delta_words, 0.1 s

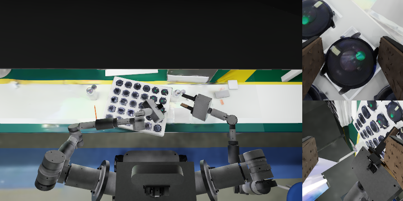R 218 1169 404, -82 30 48, 0 85 -53, 64. L 92 1303 388, 48 81 33, 57 1 -82, 50. Camera 1369, 2 95 32, 100 -2 0

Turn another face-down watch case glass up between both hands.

R left 3 up 1 near 2 tipaway 0 close 1 L down 1 tipaway 0 close 17
